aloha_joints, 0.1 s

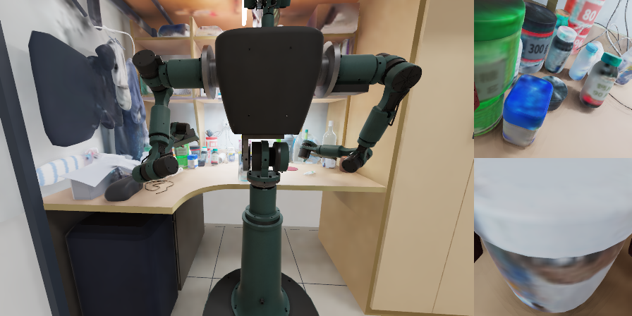R joints 120 -90 49 63 -46 -85 -89, 543 -468 68, 58 -70 -42, -77 -64 0, 86. L joints -56 -98 112 -149 24 49 -23, 405 407 173, 93 -2 -36, 11 -94 33, 86. Camera -646 57 304, 98 6 -20, 6 -100 0
[-0.975, -1.719, 1.950, -2.608, 0.425, 0.849, -0.406, 1.00, 2.098, -1.572, 0.851, 1.105, -0.804, -1.490, -1.554, 1.00]

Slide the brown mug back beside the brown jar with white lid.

[-0.972, -1.715, 1.942, -2.603, 0.418, 0.841, -0.408, 1.00, 2.100, -1.568, 0.855, 1.103, -0.799, -1.480, -1.552, 1.00]
